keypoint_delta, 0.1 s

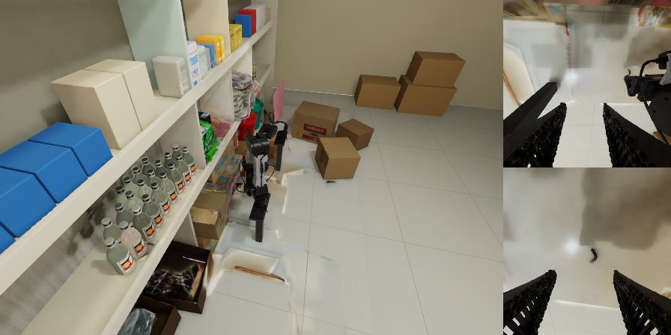R 61 1292 1276, -4 100 -8, 20 9 98, 82. L -6 1111 1093, 0 100 2, 24 -2 97, 53. Camera 1370, 0 64 77, 100 0 0

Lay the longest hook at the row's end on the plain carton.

R503544495506510517518491525 L500497490502502500499499491
